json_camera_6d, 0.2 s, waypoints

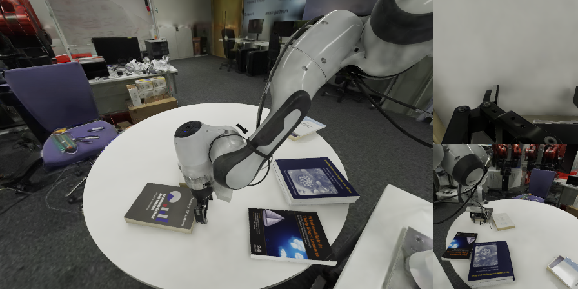R -32 234 615, 11 80 59, -18 60 -78, 87. Camera 562, -3 -80 -60
{"arm": {"position": [-0.032, 0.234, 0.615], "rotation": [0.978, 0.021, -0.208, -0.180, 0.599, -0.780], "gripper": 0.087}}

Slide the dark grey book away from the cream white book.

{"arm": {"position": [-0.057, 0.231, 0.621], "rotation": [0.983, -0.001, -0.182, -0.146, 0.595, -0.791], "gripper": 0.087}}
